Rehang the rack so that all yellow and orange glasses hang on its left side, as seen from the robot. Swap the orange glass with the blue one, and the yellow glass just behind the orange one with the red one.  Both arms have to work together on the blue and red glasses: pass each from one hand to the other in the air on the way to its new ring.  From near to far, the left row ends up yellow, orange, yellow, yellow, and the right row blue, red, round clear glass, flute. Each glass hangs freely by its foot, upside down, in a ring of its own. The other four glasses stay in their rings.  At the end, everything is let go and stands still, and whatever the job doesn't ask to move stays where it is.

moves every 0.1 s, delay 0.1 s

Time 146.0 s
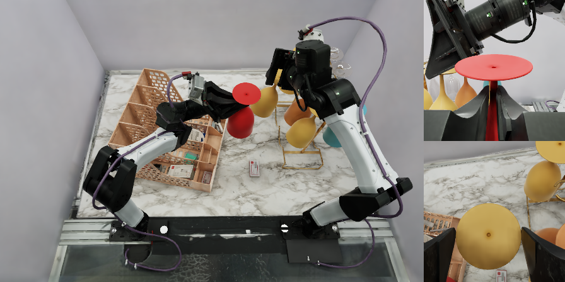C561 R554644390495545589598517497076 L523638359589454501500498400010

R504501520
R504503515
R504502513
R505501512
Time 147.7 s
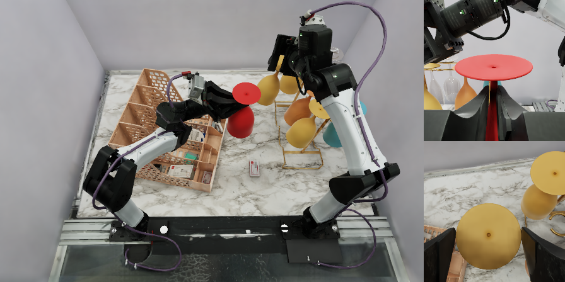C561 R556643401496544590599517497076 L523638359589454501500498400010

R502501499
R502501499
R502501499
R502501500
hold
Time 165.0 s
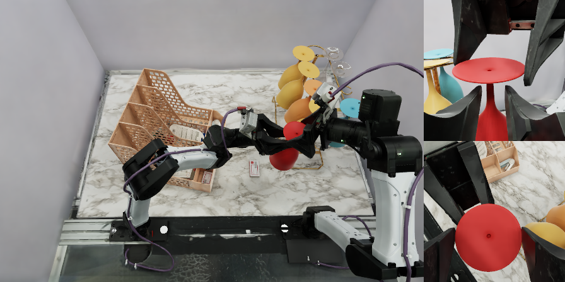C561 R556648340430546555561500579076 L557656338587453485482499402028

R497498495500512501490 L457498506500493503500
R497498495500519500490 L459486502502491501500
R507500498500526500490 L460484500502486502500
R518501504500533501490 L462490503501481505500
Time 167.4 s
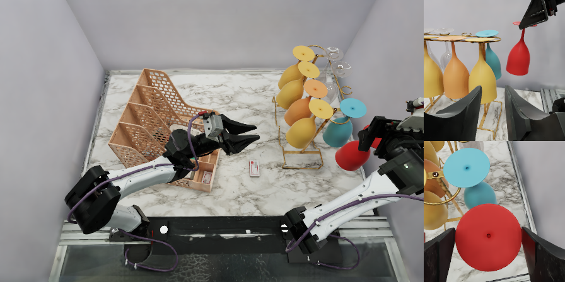C561 R613647338519541589598498480076 L531653343592464517518498402028

R553506506500518502490
R555506510500518501490
R547506509500516501490
R540506520501509500490
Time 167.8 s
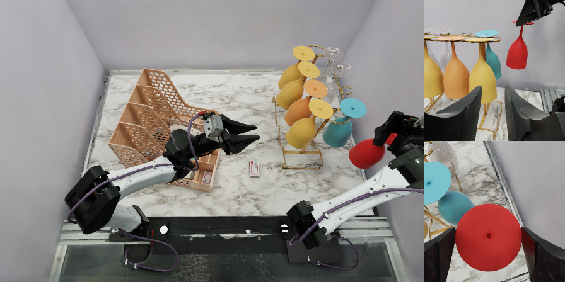C561 R626648339531541586594499466076 L531653343592464517518498402028

R532504530501503499490
R526504531501500499490
R520503535501496499490
R515501538501492498490
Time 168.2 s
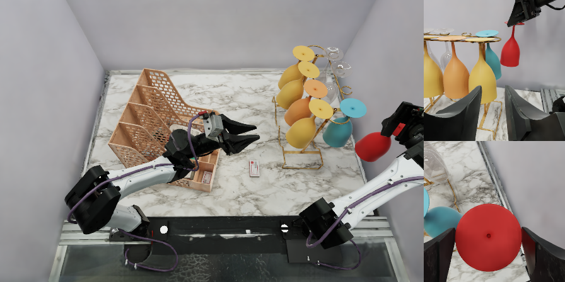C561 R634650348530542586594501466076 L531653343592464517518498402028

R510498539501490497490
R508495544502488496490
R506491544503486495490
R504489542503486494490
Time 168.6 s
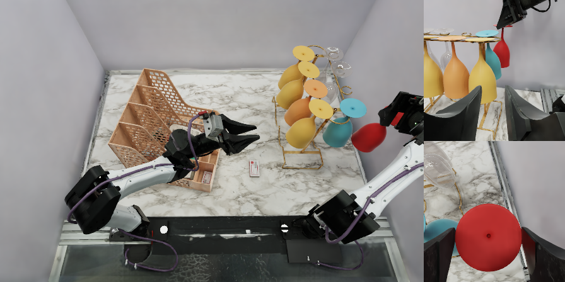C561 R636653359519545588597503478076 L531653343592464517518498402028

R499490538503488494490
R493491531503491495490
R490491524503494495490
R493489520504496495490
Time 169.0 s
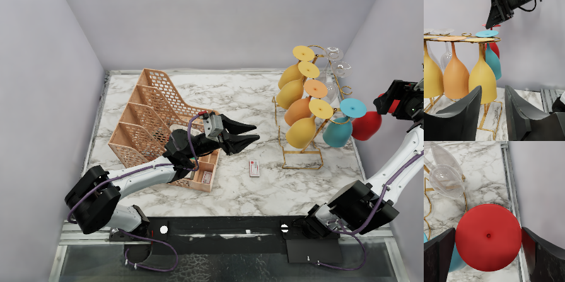C561 R634653370508544589600502490076 L531653343592463517518498402028

R498490517503499496490
R503493513503501497490
R503494511502502497490
R502494509502503497490
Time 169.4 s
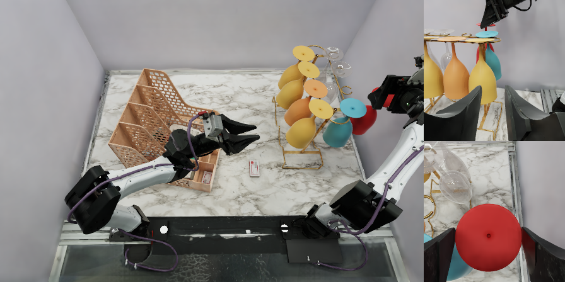C561 R631651374504543590600500495076 L531653343591463517518498402028

R499494509502503498490
R499494510502503498490
R499494510502503498490
R501494508502503498490
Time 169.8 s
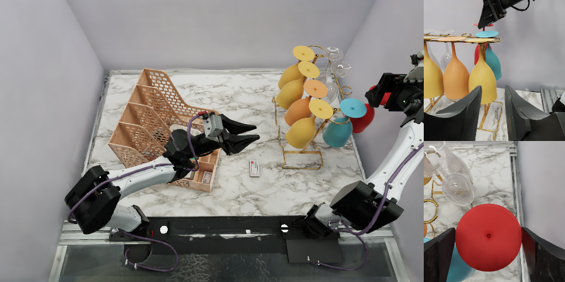C561 R629651376503543590600500496076 L531653343591463517518498402028

R504494506502503498490
R506495504502504499490
R506494504502504499490
R506494504502504499490
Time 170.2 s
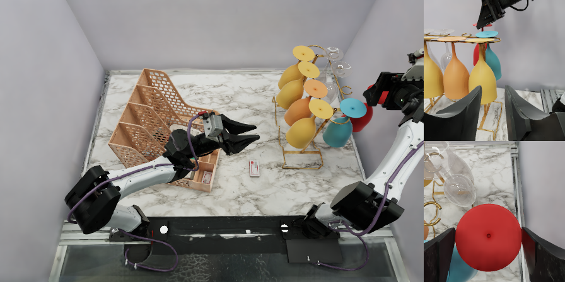C561 R628651377503543590600500496076 L531653343591463517518498402028

R506494504502503498490
R505495503502503498490
R503496503
R502498502
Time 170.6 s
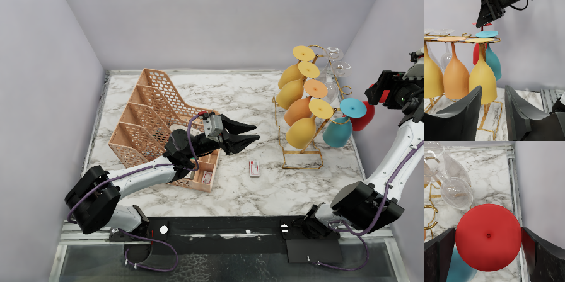C561 R630650378506542590600499494076 L531653343591463517518498402028

hold
hold
hold
hold
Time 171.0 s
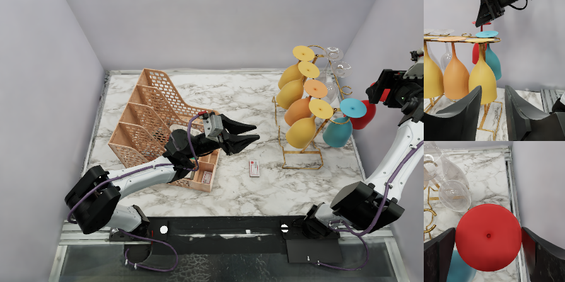C561 R630650378508541591600498493076 L531653343591463517518498402028

hold
R492500505500498500490
R484499511
R477498515500497500490
R477498514
R483497510501500500490
R489497507
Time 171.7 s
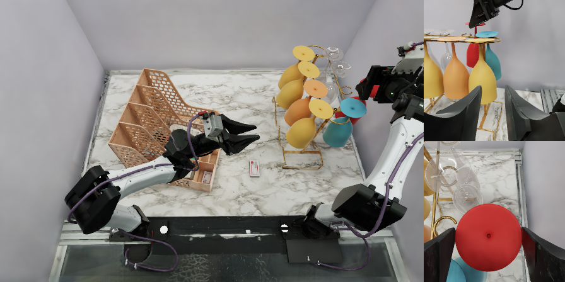C561 R622650383503542591600498498076 L531653343591463517518498402028

R493497504
R493498501
R493498499
R492499498
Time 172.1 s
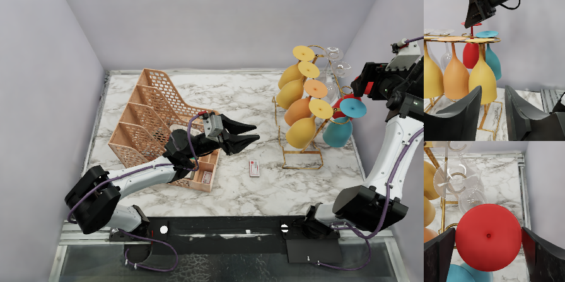C561 R620649385503541591600498497076 L531653343591463517518498402028

R491499497
R490499496
R492499495
R495501495
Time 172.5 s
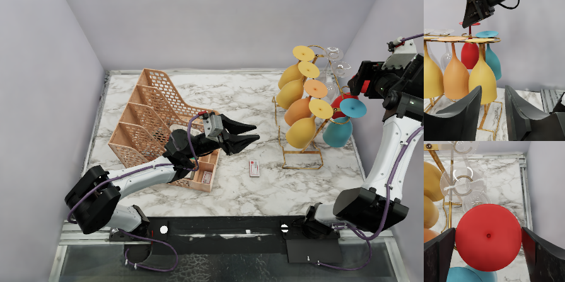C561 R617648385504541591600498497076 L531653343591463517518498402028

R498503495
R499504496
R499504496
R498504496
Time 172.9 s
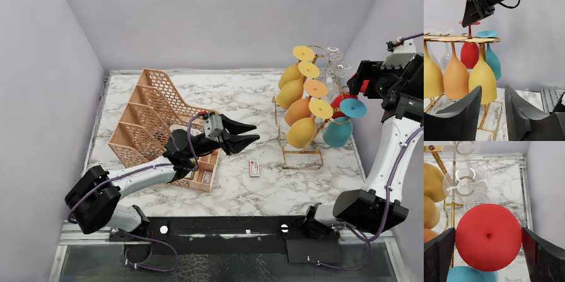C561 R617648385504541591600498496076 L531653343591463517518498402028

R498503496
R499501497
R499499499
hold
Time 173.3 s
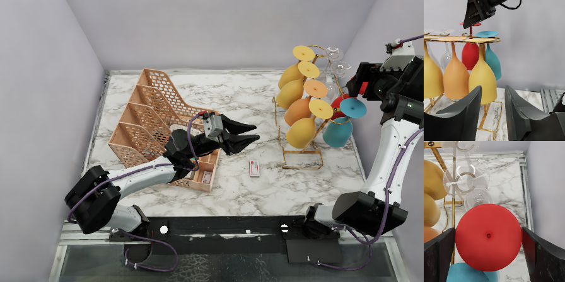C561 R616649384505541591600498496076 L531653343591463517518498402028

hold
hold
R494500501
R488499501
R486502501
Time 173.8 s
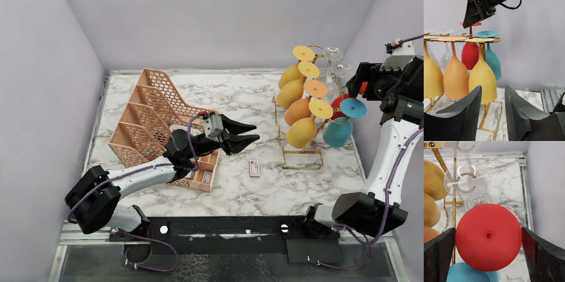C561 R615649384505541591600498496076 L531653343591463517518498402028

R487504500
R492508499
R494509500
R497507500
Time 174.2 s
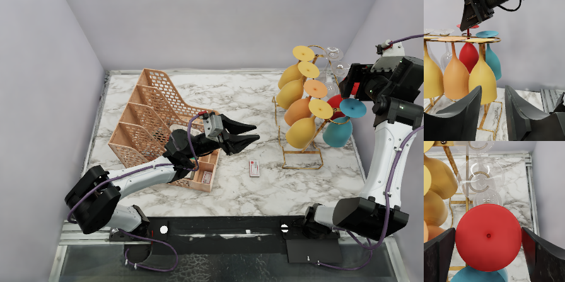C561 R610651385503541591600498497076 L531653343591463517518498402028

R496504501
R496502502
R494502502
R496501501
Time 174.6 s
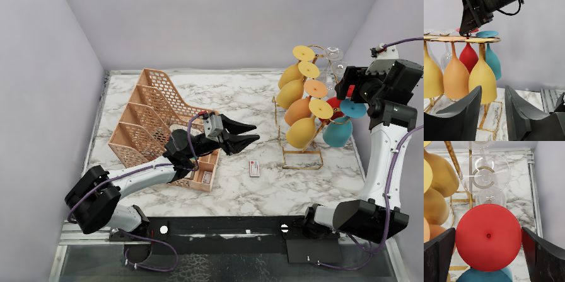C561 R609653385504542591600498497076 L531653343591463517518498402028

R497501502
R497502502
R496503502
R497502501
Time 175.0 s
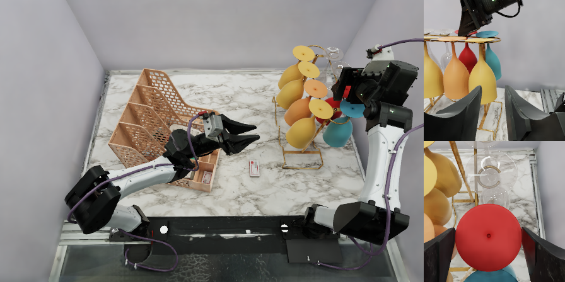C561 R607654385504542591600498497076 L531653343591463517518498402028

hold
hold
hold
hold
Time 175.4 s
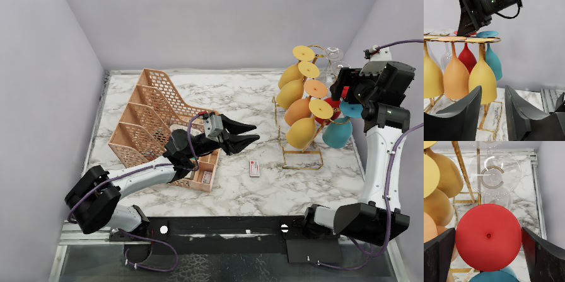C561 R606655386504541591600498497076 L531653343591463517518498402028

hold
R500500500500499500514
R500500500500499500512
R500500500500499500512
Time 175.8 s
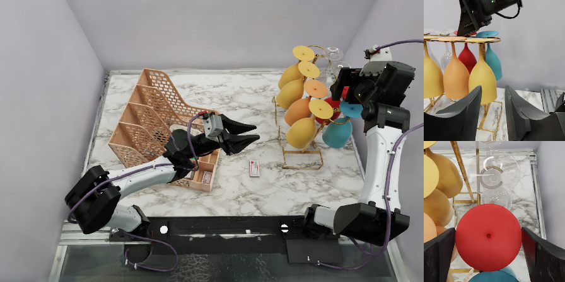C561 R606654386504541591600498497080 L531653343591463517518498402028

hold
hold
hold
hold
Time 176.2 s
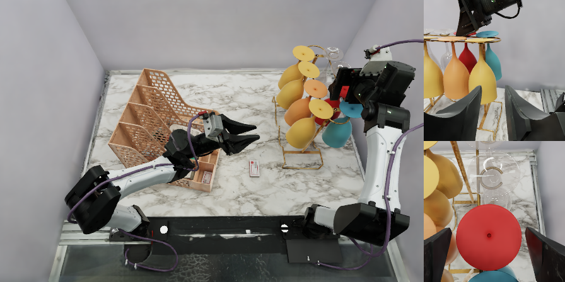C561 R606654386504541591600498497087 L531653343591463517518498402028

R500493497
R499485495
R498474491
R498464487
R496464476
R494472467496500501500
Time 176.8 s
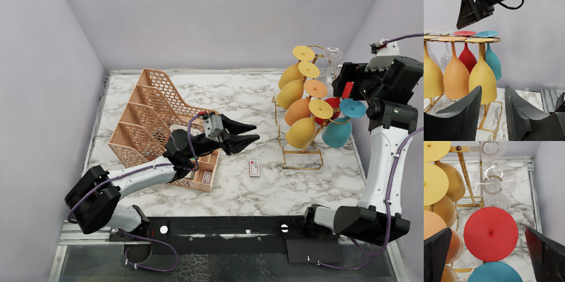C561 R605645383504537593600497497087 L531653343591463517518498402028

R492482459494500502500
R489482453494499502500
R490484457496499501500
R491487464496498501500
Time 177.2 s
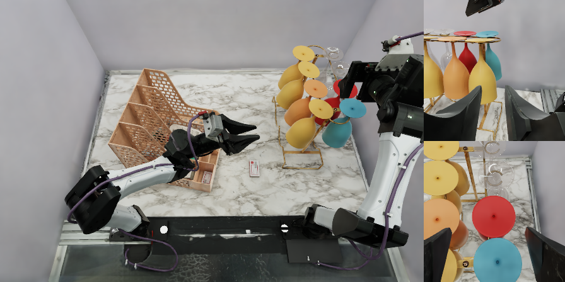C561 R604637373505538592600498496087 L531653343591463517518498402028

R494496478496498500500
R497503489495498501500
R498506496495499501500
R499504498496499500500
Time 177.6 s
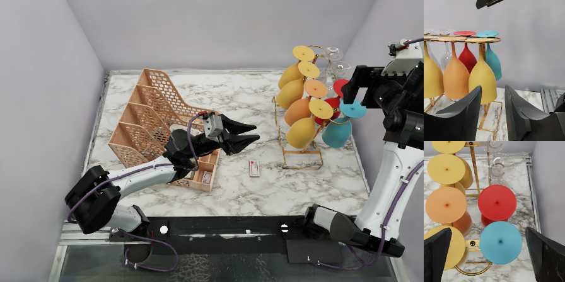C561 R602633367504539592600498496087 L531653343591463517518498402028

R500502499
R500501499
hold
hold
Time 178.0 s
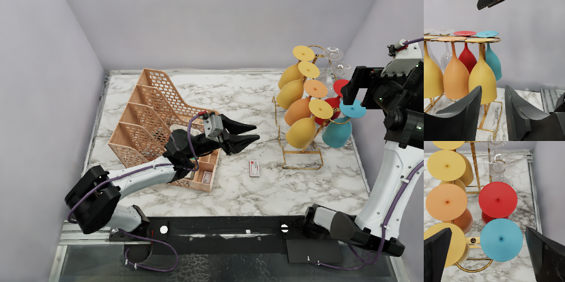C561 R602634366504540591600498496087 L531653343591463517518498402028

hold
hold
hold
hold
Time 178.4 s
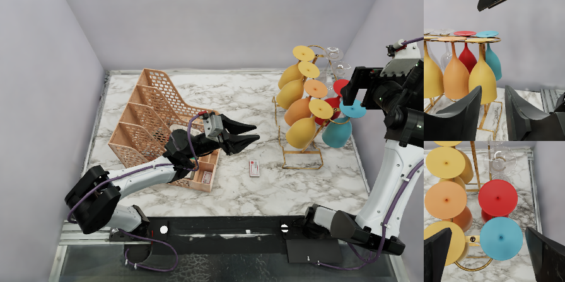C561 R602635366504542591600498497087 L531653343591463517518498402028

hold
hold
hold
hold
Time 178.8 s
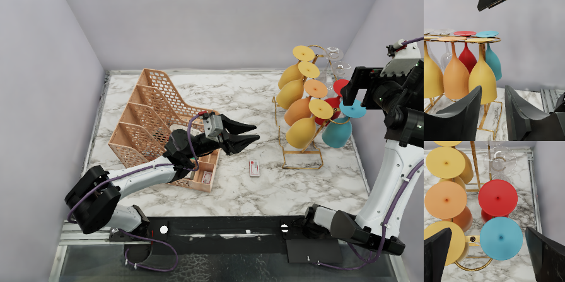C561 R602634366504542591600498497087 L531653343591463517518498402028

hold
hold
hold
hold
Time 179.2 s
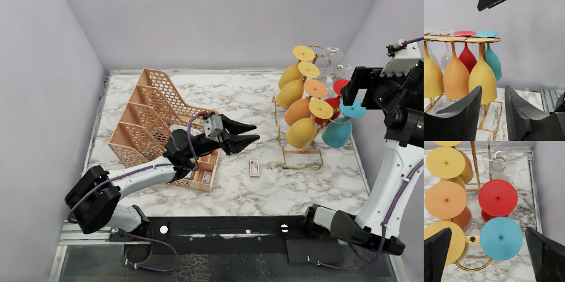C561 R602634366504542591600498497087 L531653343591463517518498402028

hold
hold
hold
hold
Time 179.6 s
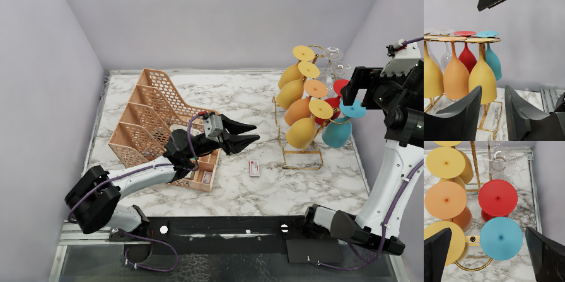C561 R602634366504542591600498497087 L531653343591463517518498402028

done
